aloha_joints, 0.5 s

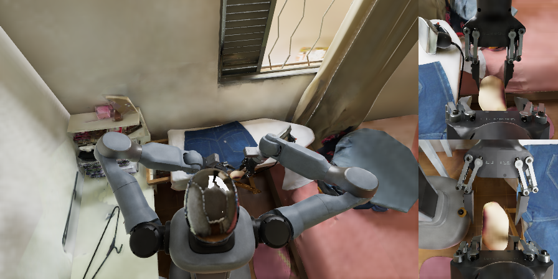R joints -130 -20 93 118 34 -32 -60, 347 -190 370, -3 33 -95, 100 8 0, 46. L joints 132 65 -82 -115 -91 8 3, 344 -159 372, 3 -74 -67, -100 -4 0, 75. Camera -152 16 1485, 55 -4 -83, -7 -100 0
[2.296, 1.126, -1.430, -2.008, -1.584, 0.147, 0.052, 0.73, -2.269, -0.341, 1.616, 2.062, 0.587, -0.560, -1.054, 0.44]

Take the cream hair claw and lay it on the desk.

[2.310, 1.142, -1.430, -2.000, -1.581, 0.141, 0.036, 0.33, -2.269, -0.341, 1.616, 2.062, 0.587, -0.560, -1.054, 0.00]
